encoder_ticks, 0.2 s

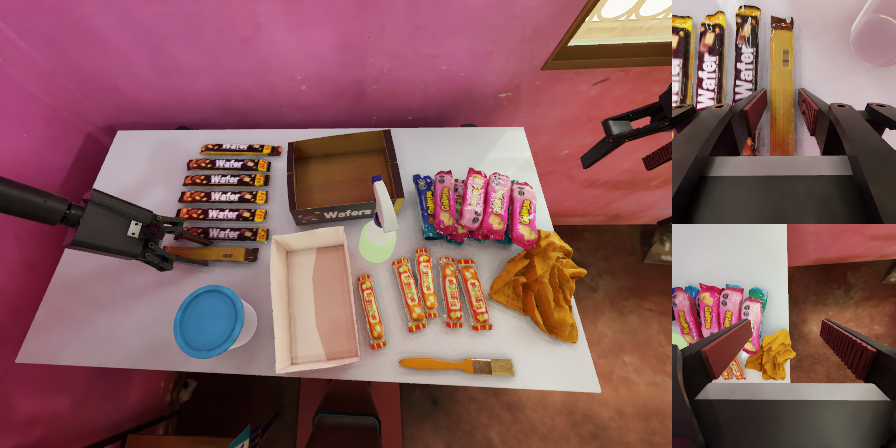R joints -68 60 126 -112 43 143 17, 449 -440 182, 3 -1 -100, -4 -100 1, 85. L joints 83 73 -86 -111 -54 86 48, 333 318 22, 1 -46 -89, -100 -1 -1, 41. Camera 168 -13 582, 39 6 -92, 3 -100 -5
1269,2735,3483,779,2542,3674,2240,85,2998,2874,1073,788,1428,3032,2596,41

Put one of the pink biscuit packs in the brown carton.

1292,2768,3447,747,2523,3673,2282,80,2983,2855,1059,756,1406,3065,2568,42
